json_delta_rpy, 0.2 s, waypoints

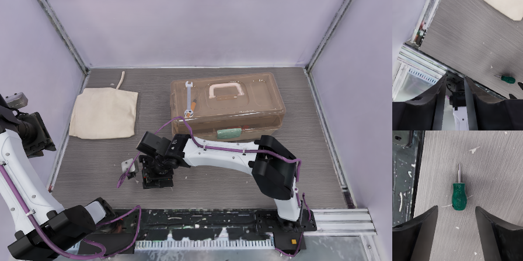R 139 136 92, -11 52 -85, 97 25 3, 61. L 164 430 285, 36 25 -90, 50 -86 -3, 30. Camera -112 -5 864, 49 1 -87, -1 -100 -1

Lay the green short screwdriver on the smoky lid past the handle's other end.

{"right": {"position": {"x": 0.7, "y": 1.5, "z": 0.3}, "rotation": {"roll": -0.2, "pitch": 1.3, "yaw": -0.3}}, "left": {"position": {"x": -0.1, "y": 3.6, "z": -6.3}, "rotation": {"roll": -1.1, "pitch": -1.6, "yaw": -0.5}, "grip": 0.32}}
